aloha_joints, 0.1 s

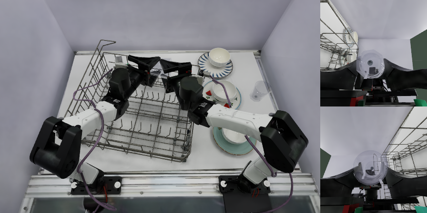R joints 46 94 59 32 32 89, 396 24 278, 97 24 -6, -4 -6 -100, 81. L joints -25 89 50 37 5 -90, 416 55 275, 86 -51 -3, 3 0 100, 72. Camera -111 44 856, 50 0 -87, -1 -100 0
[-0.438, 1.546, 0.875, 0.641, 0.093, -1.573, 0.81, 0.811, 1.637, 1.026, 0.563, 0.566, 1.551, 0.91]

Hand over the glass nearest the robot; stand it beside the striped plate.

[-0.437, 1.546, 0.875, 0.641, 0.092, -1.574, 1.00, 0.810, 1.640, 1.028, 0.561, 0.568, 1.539, 0.62]
